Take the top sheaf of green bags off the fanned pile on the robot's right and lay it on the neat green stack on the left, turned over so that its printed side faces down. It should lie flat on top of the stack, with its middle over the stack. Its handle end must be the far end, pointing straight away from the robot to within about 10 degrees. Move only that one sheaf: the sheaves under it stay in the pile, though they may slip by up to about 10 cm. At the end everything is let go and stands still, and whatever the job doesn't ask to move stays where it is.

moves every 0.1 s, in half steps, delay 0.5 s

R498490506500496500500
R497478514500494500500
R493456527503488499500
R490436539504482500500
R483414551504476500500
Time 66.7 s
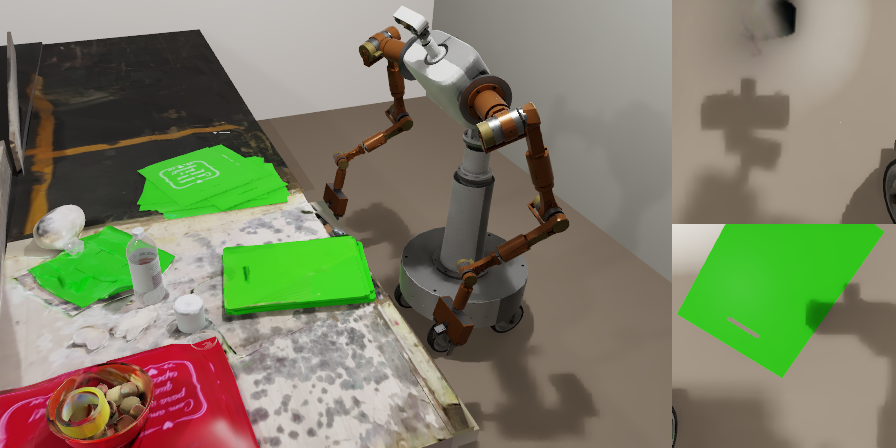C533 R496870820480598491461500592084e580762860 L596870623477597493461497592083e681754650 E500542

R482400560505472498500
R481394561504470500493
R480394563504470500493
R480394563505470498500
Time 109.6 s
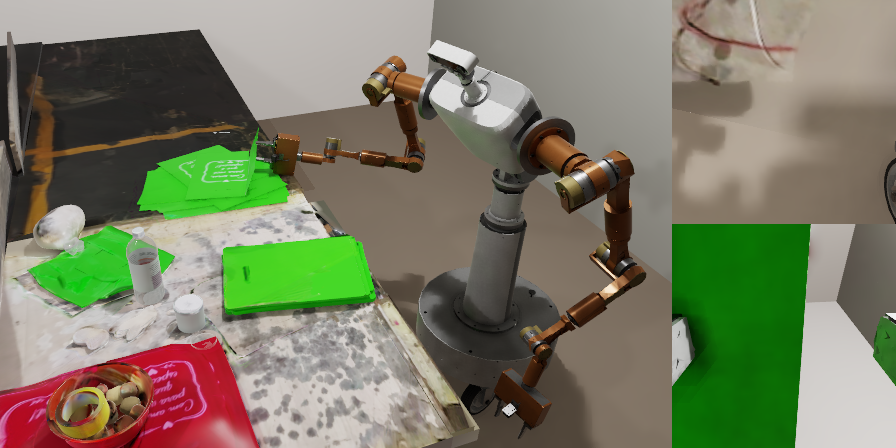C533 R425748760403480489520402501060e581759762 L634870539479597489444497583084e712754581 E500543

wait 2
R499500502500500493500
R497502501501500484500
R497500501503500473500
R496500499504498464500
R497500498507496464500
R495502497507498464500e384352665
R495502497507498464500
R493502496505498463500
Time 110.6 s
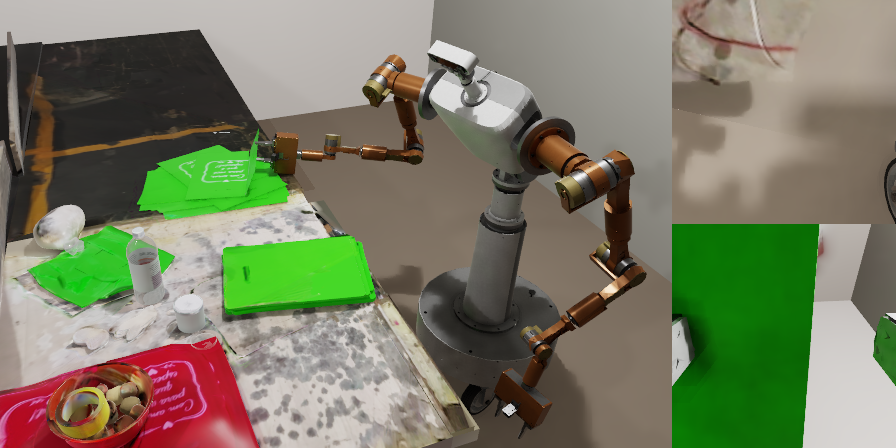C533 R425749761401490490510401502060e579753777 L635870539479597489444497583084e712754581 E500543

R495504497505498463500
R495504497507498464500
R495506497507498464500
R497508498504498464500
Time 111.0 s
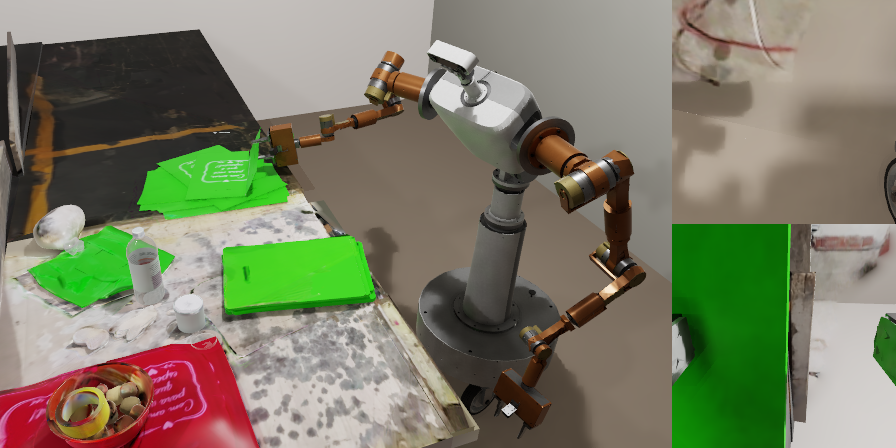C533 R424749762402517491483401499060e560723820 L634870539479597489445497583084e712754581 E500543

R501512498505498463491e416394500
R503514499505498463491
R503512499504500464491
R503514499505500463493
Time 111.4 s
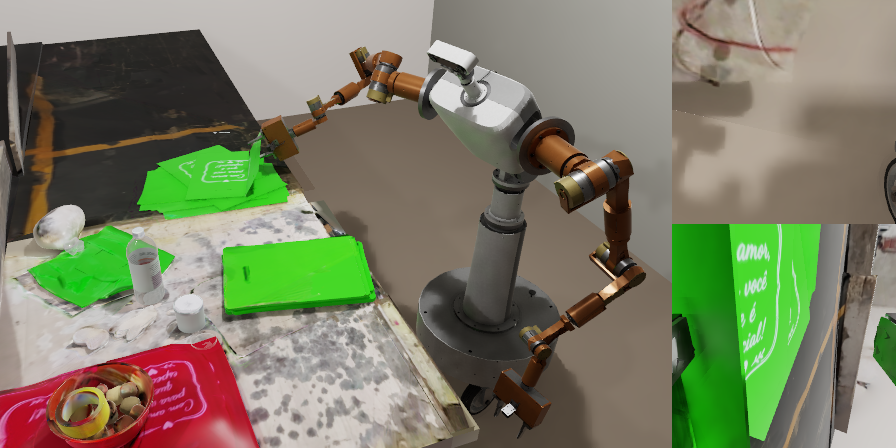C533 R423750762411544491456410496060e536695834 L634870539479597489445497583084e712754581 E500543

R504514501505500463491
R506514502505500463492
R507512500504500462491
R507512500502500463493e458490480
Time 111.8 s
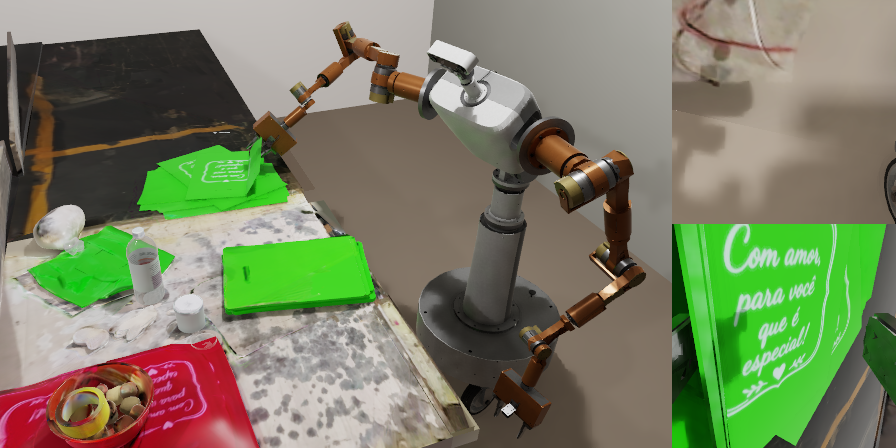C533 R423752761426567492433426493051e518672834 L634870539479597489445497583084e712754581 E500543

R504510501503500473495e467502485
R502504497502500479500
R501502498500500488500
hold
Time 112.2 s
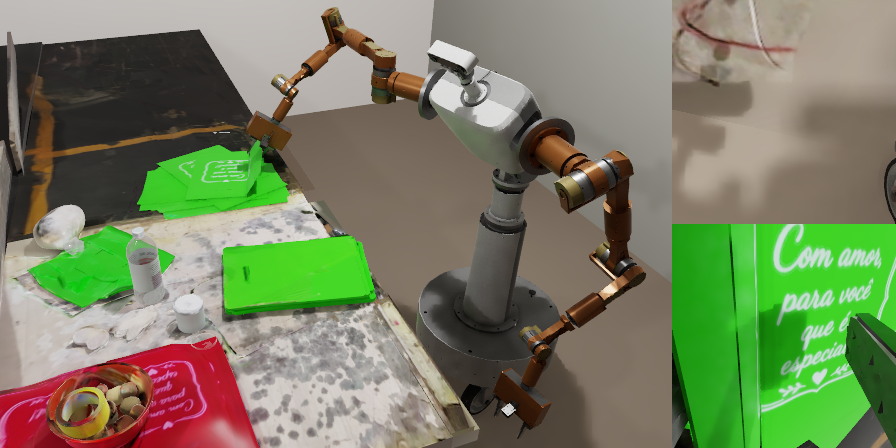C533 R424754761448585494415448491038e505659830 L634870539479597489445497583084e712754581 E500543

hold
hold
R501502498500500500468
R500500500500500500469
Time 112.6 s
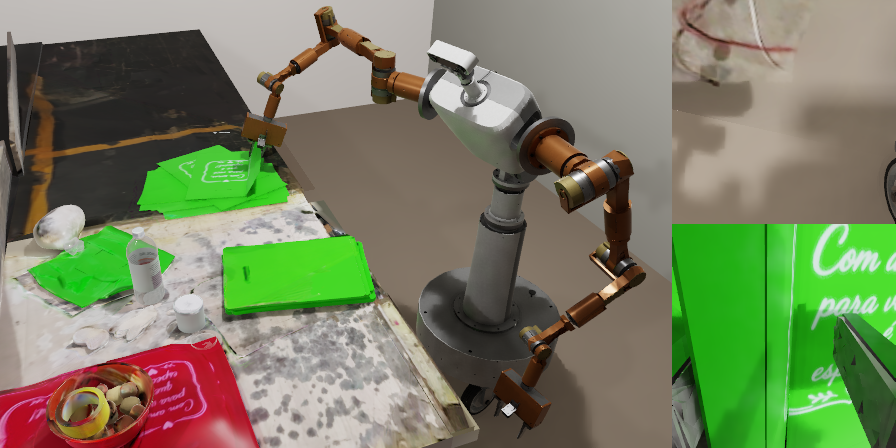C533 R424756761465594496407465490032e499657827 L634870539479597489445497583084e712754581 E500543

R500500500500500500490
R500502500500500500493
R500502500500500500493
R500500500500500500493
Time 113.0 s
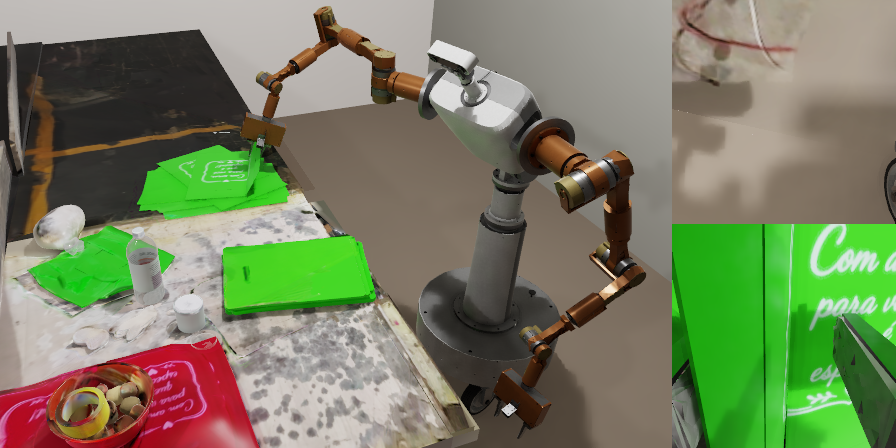C533 R424756761466594496407465490021e498657826 L634870539479597489445497583084e712754581 E500543

hold
hold
hold
hold
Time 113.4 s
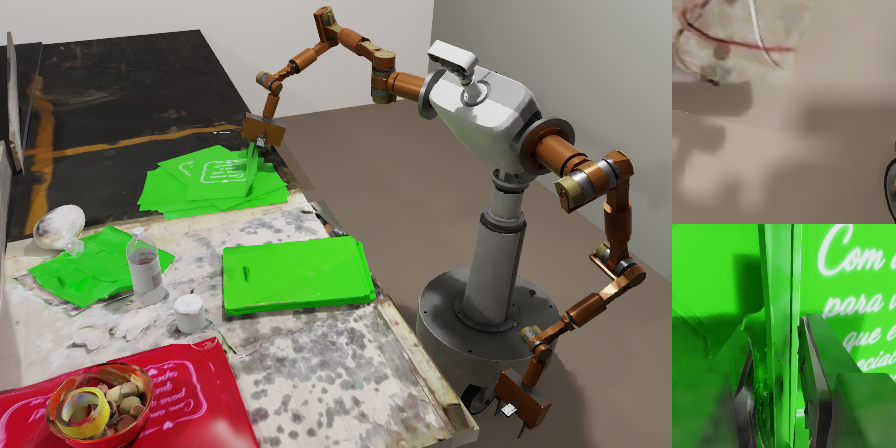C533 R424756761466594496407465490009e498657826 L634870539479597489445497583084e712754581 E500543

R498490499502500497493
R494480498502500494493
R485460497500500488493
R481442497502500482493
R476436489503504478493
R472434484501506477493
R470436476500514474493
R469438470500524471493
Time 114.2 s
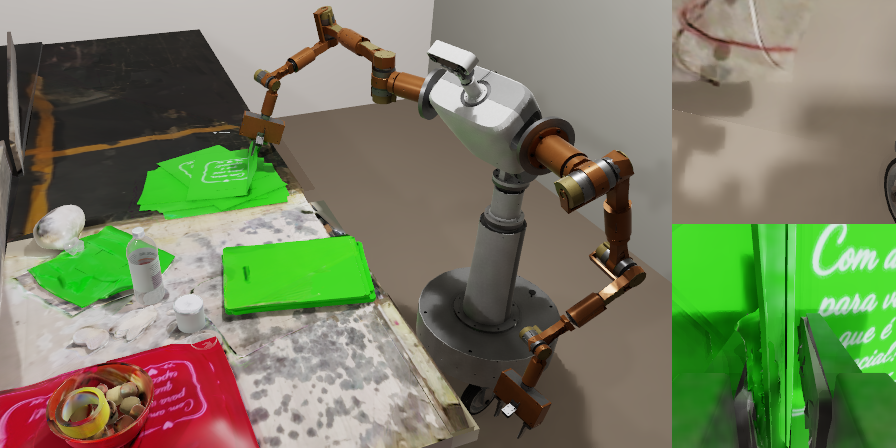C533 R424752761469595497405469490009e496657825 L634870539479597489445497583084e712754581 E500543

R470444466499526473493
R471448464499524473493
R480464472499518480493
R487478480498510489493
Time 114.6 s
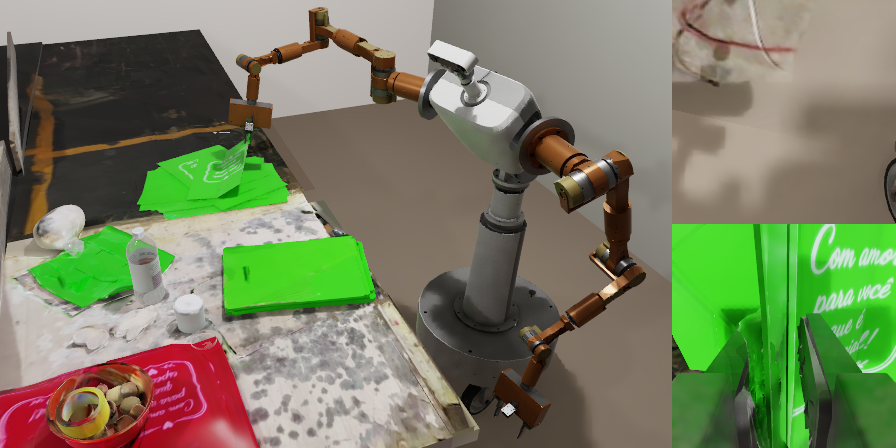C533 R419738760486599499401486494009e487658820 L634870539479597489445497583084e712754581 E500543

R494490491499504494493
hold
hold
hold
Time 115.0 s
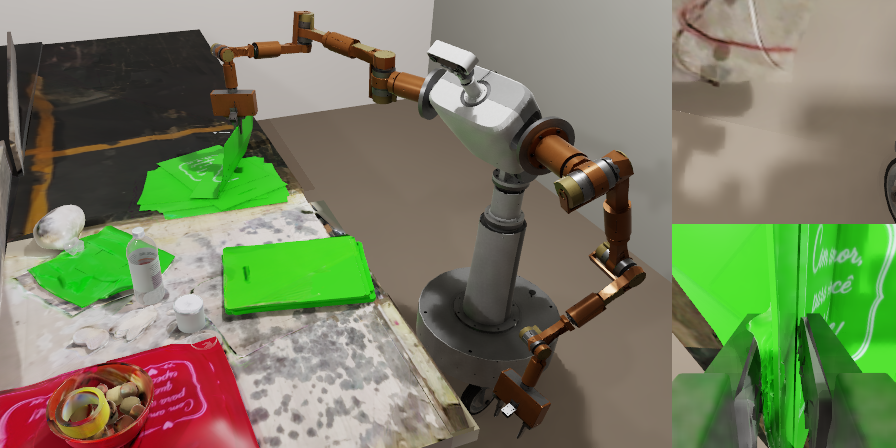C533 R412726753506600499401506512009e473658808 L634870539479597489445497583084e712754581 E500543

R503500488499506497493
R507498476499510494493
R514494447493520488493
R519492421489532483493
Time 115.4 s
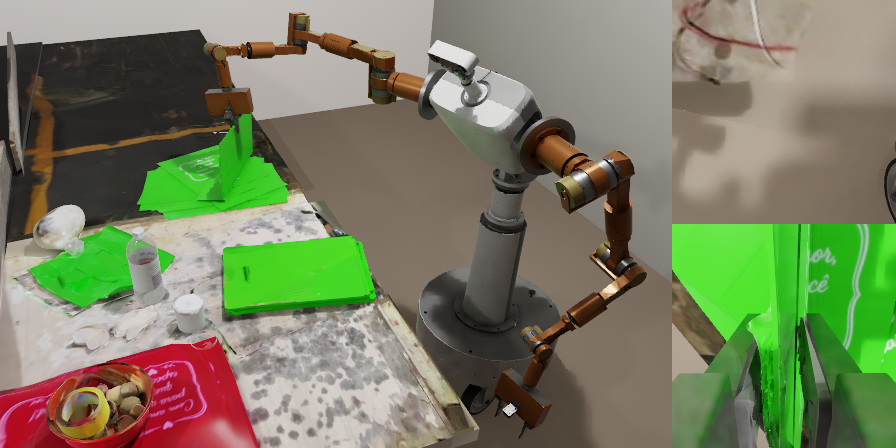C533 R411725750510599498402510515009e469658804 L635870539479597489444497583084e712754581 E500543

R523492403488538482493
R525490392487542480493
R526488391487542477493
R528490392485542478493
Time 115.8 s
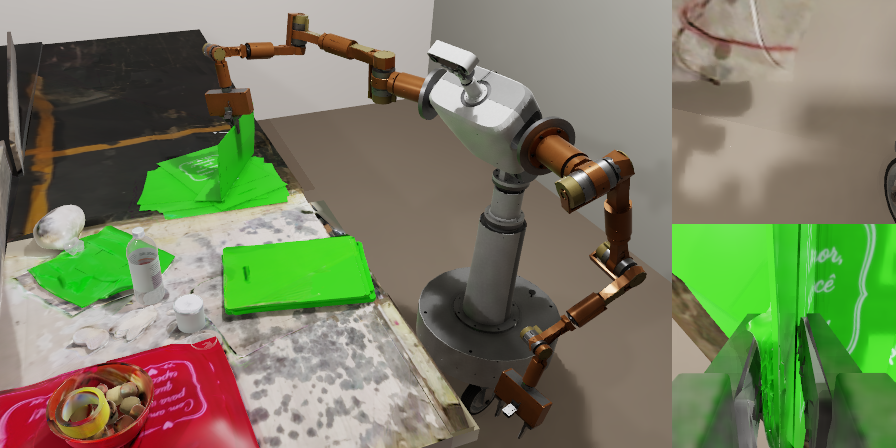C533 R412724746513599496403514522009e467658802 L634870539479597489444497583084e712754581 E500543

R531492394485544478493
R533492395485544478493
R538492395486536481493
R542492396485528483493
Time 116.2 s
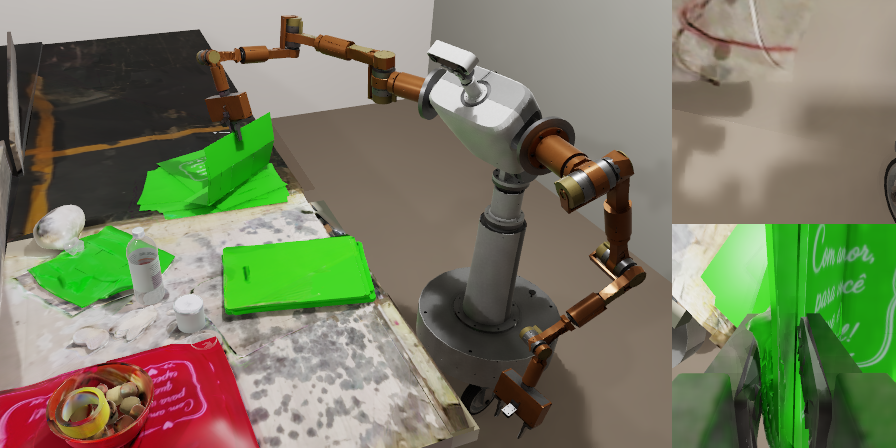C533 R417721725524595480418531548009e462659796 L634870539479597489445497583084e712754581 E500543

R547492397485516486493
R550494399487506491493
R554496396486506493493
R557496399485506490493
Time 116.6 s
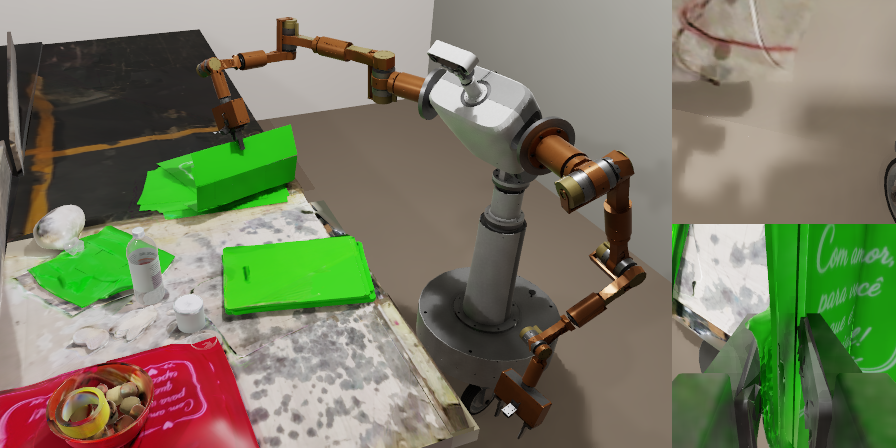C533 R424719701529587461444549567009e459660791 L634870539479597489445497583084e712754581 E500543

R559496403487504491493
R560498401487506491493e483494465
R560498401487506491493e481494459
R559492400486504493493
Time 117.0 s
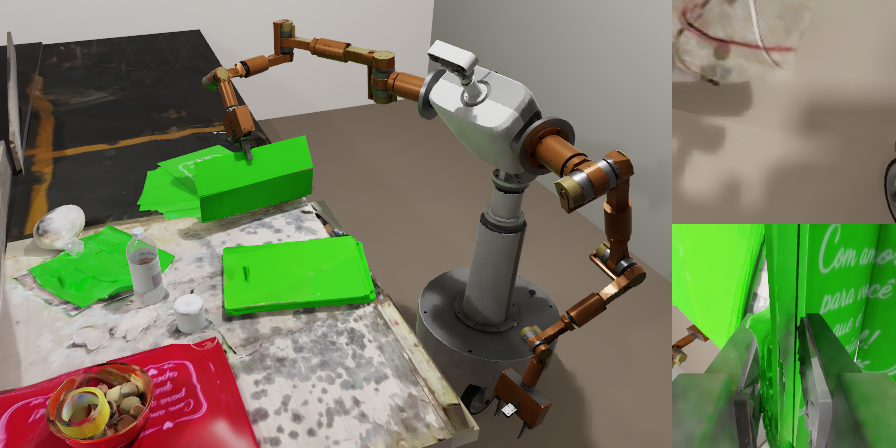C533 R434717679531579448458561567009e457660787 L634870539479597489445497583084e712754581 E500543

R559494400487504494493
R559498400490502493493
R557496399493500496493
R557498399495500497493
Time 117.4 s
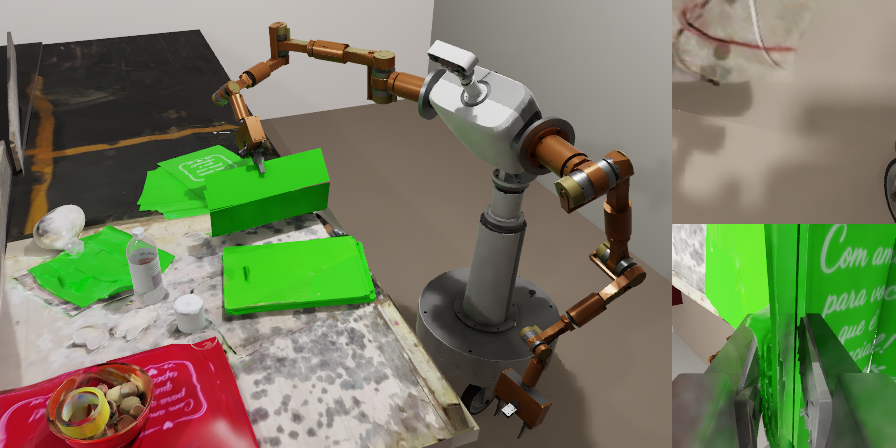C533 R447717657534571438466570562009e453661780 L634870539479597489445497583084e712754581 E500543

R557496399
R555496397496498499493
R558496397494498498493
R556496396
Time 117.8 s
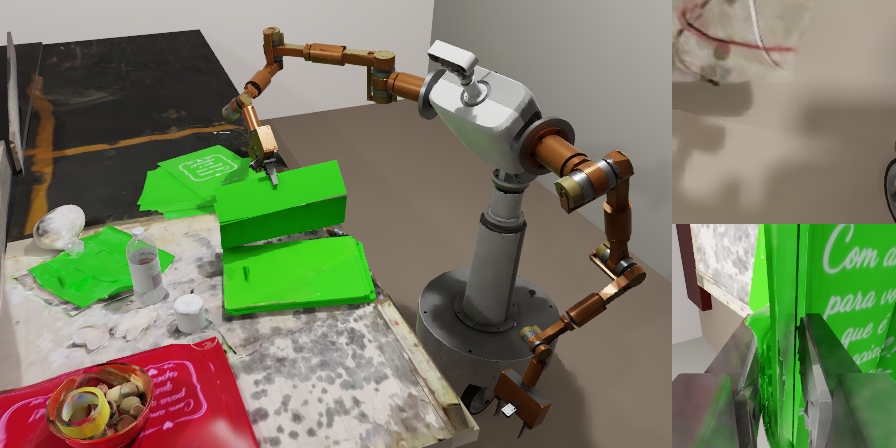C533 R459716635535564431471577557009e448662767 L634870539479597489445497583084e712754581 E500543

R556496396497498498493e499490396
R556496396494498498493
R551496407
R548496416497500498493
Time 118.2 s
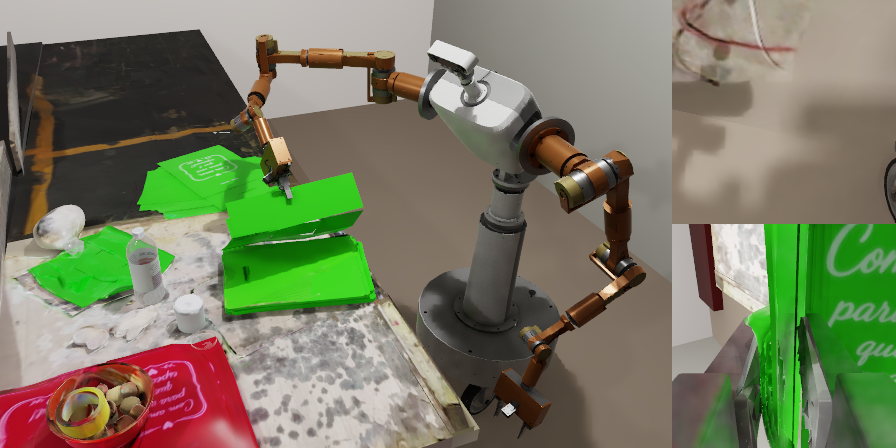C533 R471714613536561429472580554009e444663748 L634870539479597489445497583084e712754581 E500543

R533496443
R520500465
R508500484
hold
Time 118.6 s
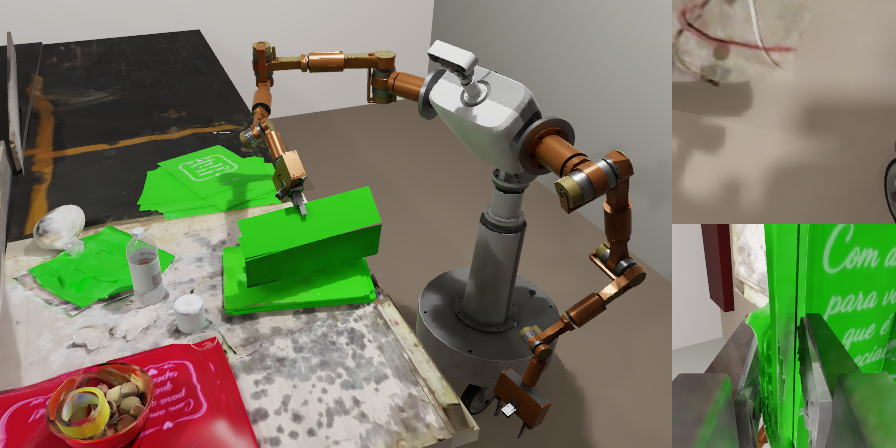C533 R482714591537558427474581552009e444662727 L634870539479597489445497583084e712754581 E500543

hold
hold
R502492497498500499493
R504482491
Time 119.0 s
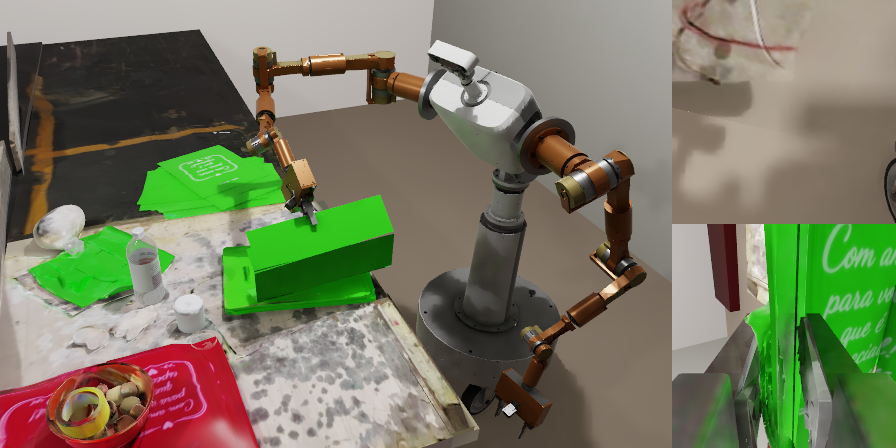C533 R489713579538557427474582550009e445662715 L635870539479597489444497583084e712754581 E500543

R509458479497498501493
R517436471496498499493
R516418472494500498493
R512410479492500497493
R485462531494500498493
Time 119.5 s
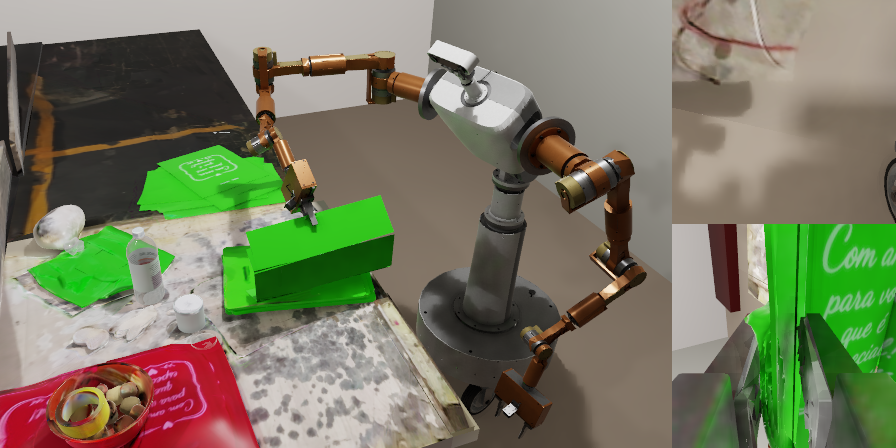C533 R489712578538556427474583550009e445661714 L635870539479597489444497583084e712754582 E500543

R458520578497500498493
R445544593
R448546593497500498493
R450548589495500497493
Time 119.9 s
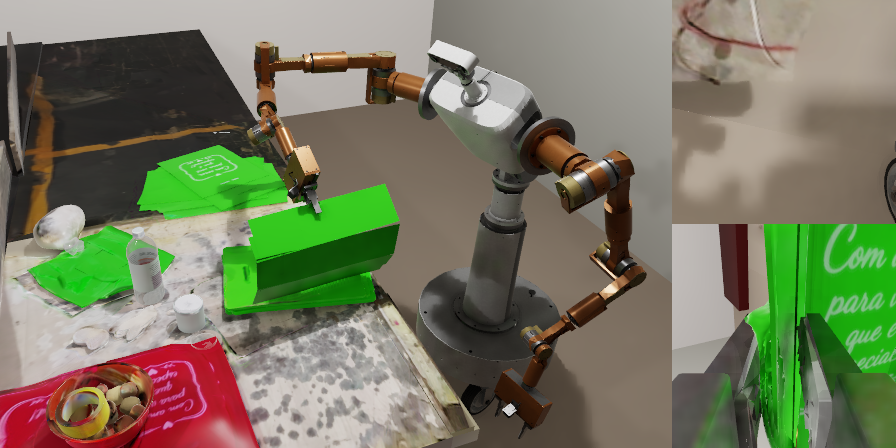C533 R492698573539553425475585547009e446657712 L635870539479597489444497583084e712754581 E500543

R450556589498502496493
R451558588498502496493
R453560586496502495493
R457566579493502496493
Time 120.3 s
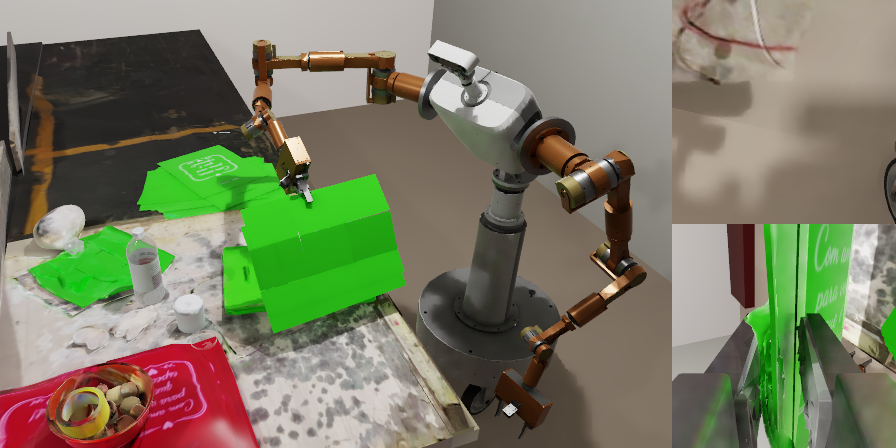C533 R484700588540550423475586544009e443661726 L635870539479597489444497583084e712754582 E500543

R460570574493502496493
R465578568494502494493
R469582561494500494493
R475580553494500494493
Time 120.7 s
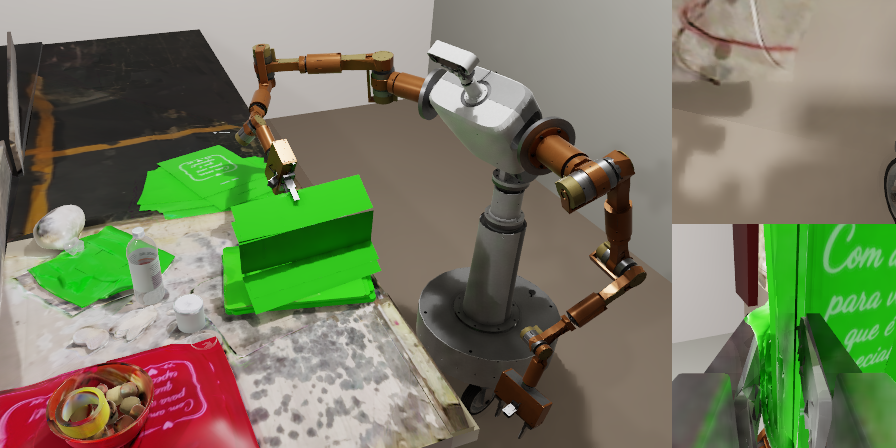C533 R474711606541547422477588541009e443670747 L634870539479597489444497583084e712754581 E500542

R477576545494502494493
R485568533494502494493
R490558522494500494493
R492554516494500494493e516560508
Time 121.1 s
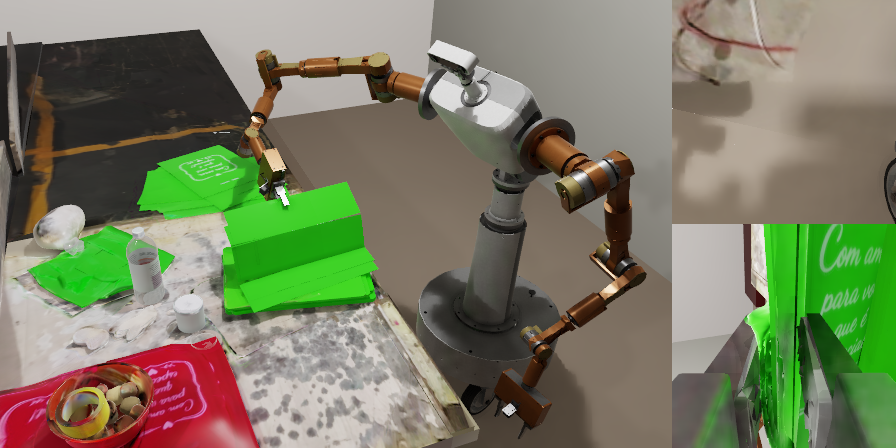C533 R466726622542541419479591535009e446679762 L634870539479597489444497583084e712754581 E500542

R494556513494500494493e519566508
R498560513495500497493
R498558511493502496493
R497542508495500497493
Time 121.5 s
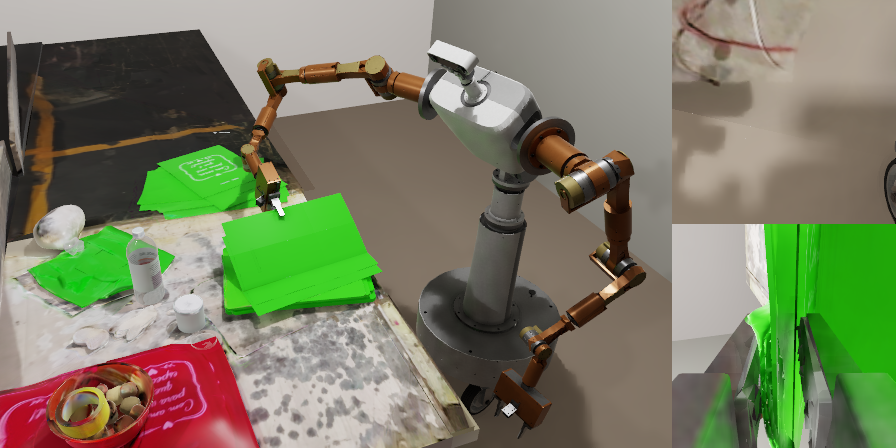C533 R461741630543535417482594530009e449688768 L634870539479597489445497583084e712754581 E500542

R498532506498500496493e519548503
R499514502e516536505
R505510503
hold
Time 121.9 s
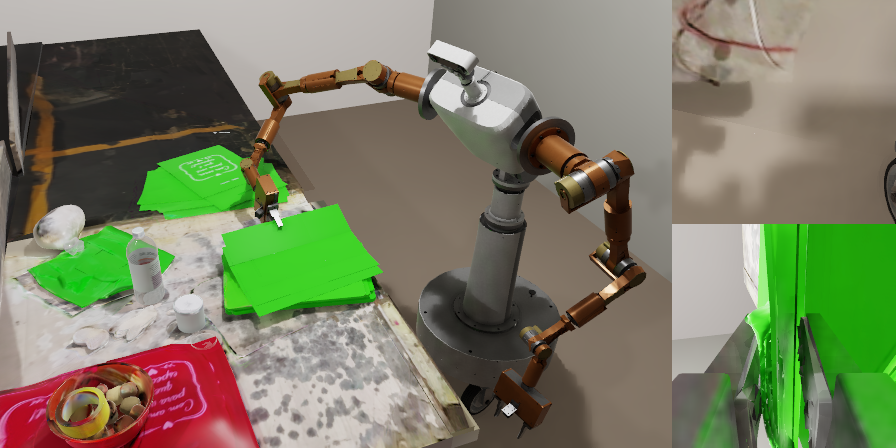C533 R460752633544530415485595526009e453699769 L634870539479597489445497583084e712754581 E500542

hold
hold
R500498500500500500517
R500500500500500500517
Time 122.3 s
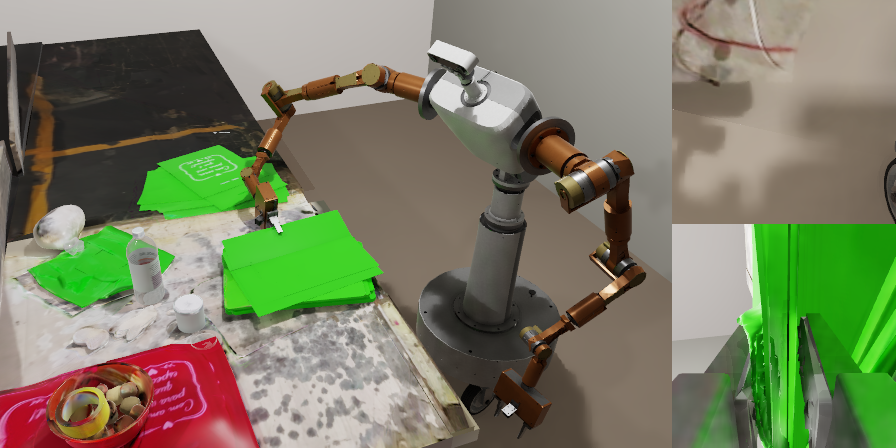C533 R459758634544527414487596524009e455707768 L634870539479597489445497583084e712754581 E500542

R500500500500500500505
hold
hold
hold
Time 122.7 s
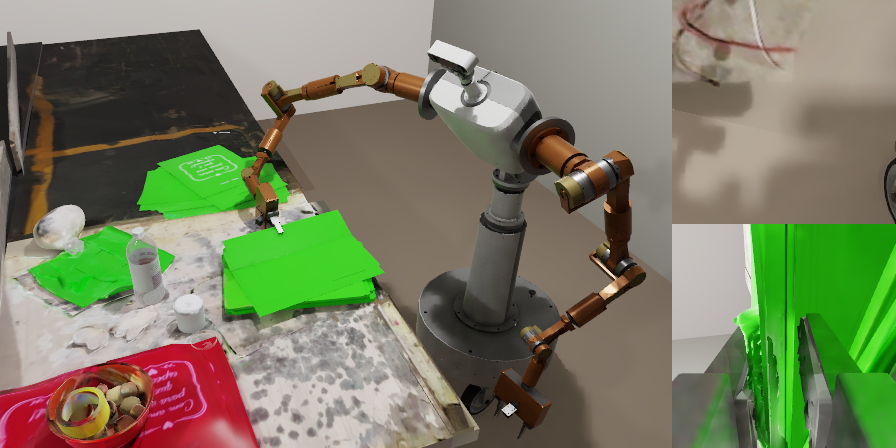C533 R460758634544527414487596524014e455707768 L634870539479597489445497583084e712754581 E500542

R495500508
R490502519
R480502537
R474502550e514504533
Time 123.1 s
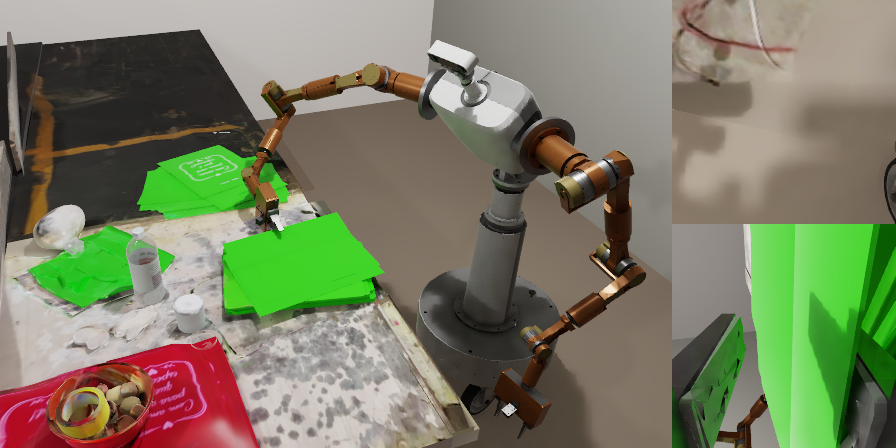C533 R460758634544527414487596524025e455706769 L634870539479597489445497583084e712754581 E500542

R471498555500500500505e515504536
R474500557502500501505
R476470551502500501527
R476440544500500500526
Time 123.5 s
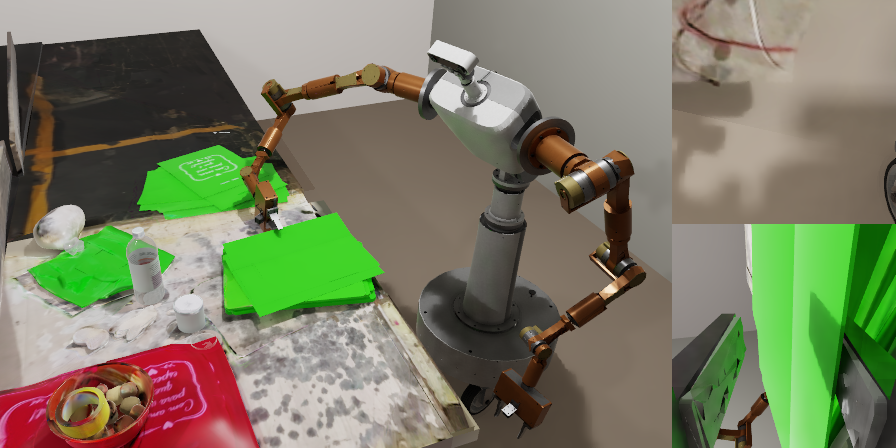C533 R458758637545527414487596523025e456706770 L634870539479597489445497583084e712754581 E500542

R479434539500500500527e502456537
R481436536500500500521e504458534
R488458526500500500511
R493476514502500501507
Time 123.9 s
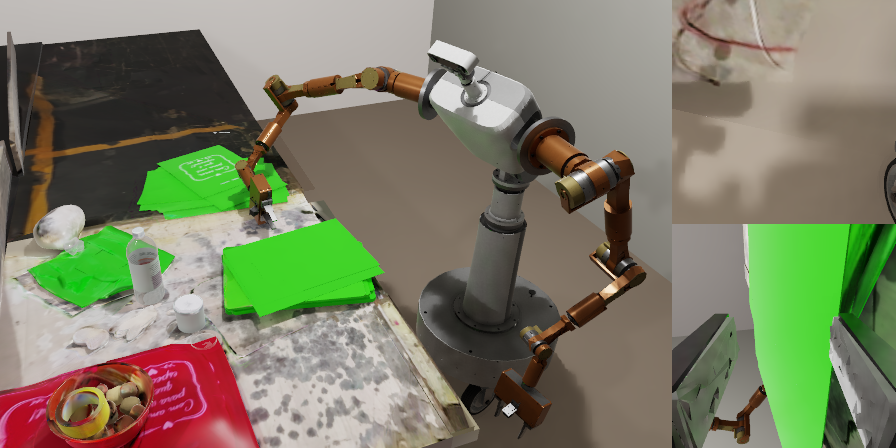C533 R452756648544527415487596524040e457703777 L634870539479597489444497583084e712754581 E500542

R497488508
hold
hold
hold
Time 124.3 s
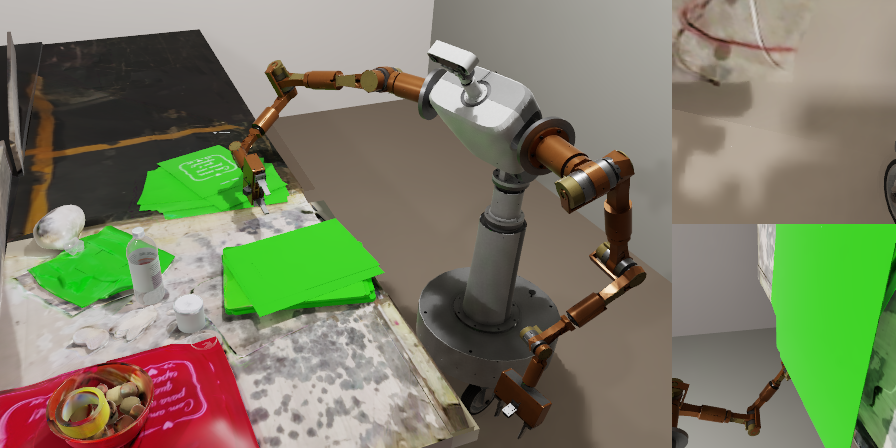C533 R448742655544527414487596523080e457693784 L634870539479597489444497583084e712754581 E500542

hold
hold
hold
hold
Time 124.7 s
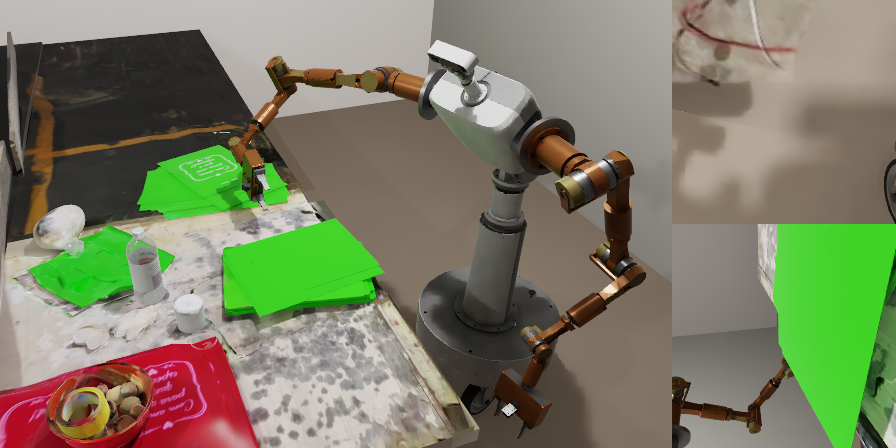C533 R447740657544527414486596523084e457690785 L634870539479597489445497583084e712754581 E500542

hold
hold
hold
hold
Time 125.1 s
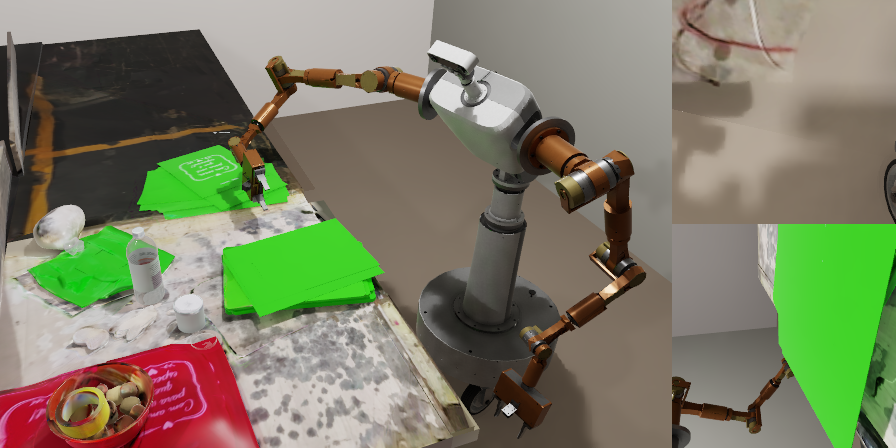C533 R447740657544527414486596524084e457690785 L634870539479597489445497583084e712754581 E500542

hold
hold
hold
hold
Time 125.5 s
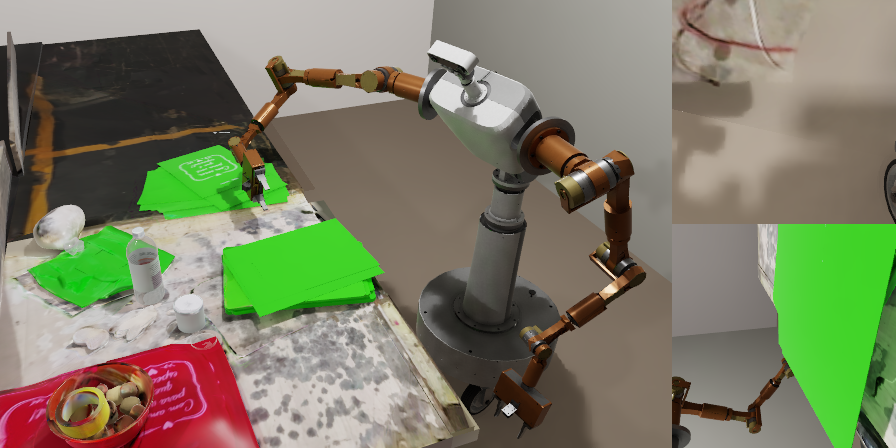C533 R447740657544527414486596524084e457690785 L634870539479597489445497583084e712754581 E500542

done
